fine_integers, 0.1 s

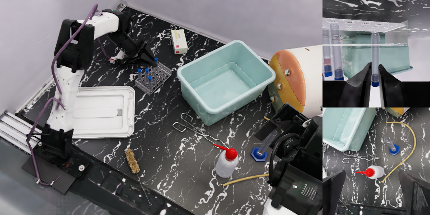R 237 -270 330, 84 16 -53, -2 -95 -31, 89. L 465 227 68, 9 -71 -69, 99 12 1, 11. Camera -191 -185 975, 46 27 -85, 50 -87 0
23652,-26979,33006,-25192,2466,-13545,8922,46523,22653,6835,16245,18321,-6842,1067

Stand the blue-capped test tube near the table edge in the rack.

23660,-26980,33035,-25186,2462,-13560,8922,46527,22654,6835,16236,18332,-6846,4836
